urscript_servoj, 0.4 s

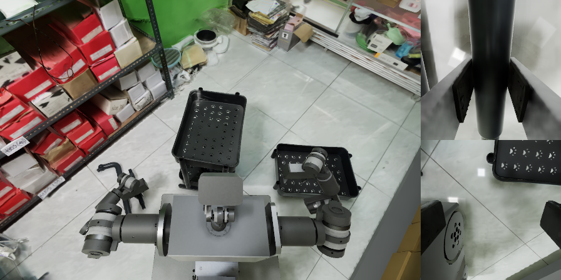R joints 136 -68 61 115 57 -136 -126, 298 -400 328, 1 2 -100, 4 -100 -2, 86. L joints -81 -61 115 -100 -23 78 -56, 292 479 41, 1 -2 -100, 49 -87 2, 28. Camera -131 18 1430, 52 1 -86, 2 -100 0
servoj([2.3676, -1.1931, 1.0694, 2.0109, 0.9935, -2.3690, -2.2062]) # right
rq_move(0) # right
servoj([-1.4083, -1.0669, 2.0014, -1.7463, -0.3943, 1.3646, -0.9754]) # left
rq_move(173) # left

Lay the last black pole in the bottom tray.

servoj([-1.5812, -1.0667, 1.9469, -1.7708, -0.6476, 1.4355, -0.8856]) # left
rq_move(217) # left
